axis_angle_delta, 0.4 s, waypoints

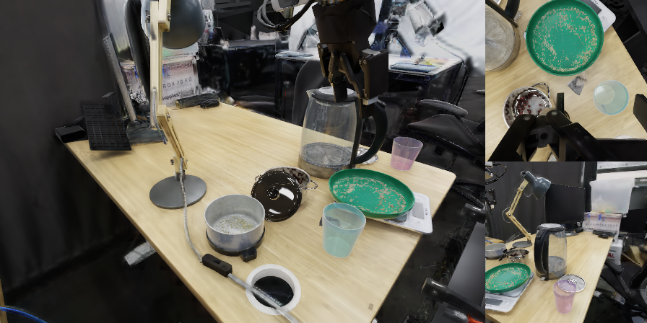R 401 108 275, -12 -32 -94, -87 48 -6, 72. Camera 209 526 406, 66 -58 -49, -67 -74 -2

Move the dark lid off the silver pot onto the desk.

position: 3.4 3.0 -3.6; rotation: -0.35 0.08 0.93 15.1; gripper: 7.2
